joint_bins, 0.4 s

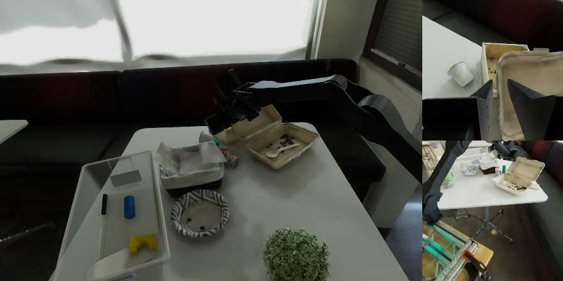R joints -4 145 126 -25 24 5, 645 -110 113, 64 -44 -63, -41 -89 21, 20. Camera 202 478 523, 56 -61 -56, -77 -63 -7

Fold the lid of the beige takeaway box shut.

128 128 128 128 128 128 44
